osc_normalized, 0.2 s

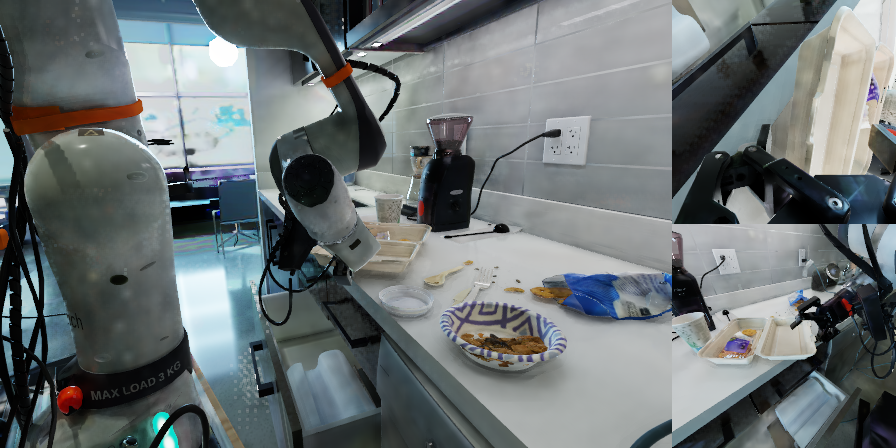R 429 134 38, 60 53 -60, 43 41 80, 82. Camera -13 -449 290, 55 80 -24, 82 -58 -4

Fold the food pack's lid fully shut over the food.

[-0.005, -0.003, 0.011, -0.001, -0.005, -0.001, -1.00]
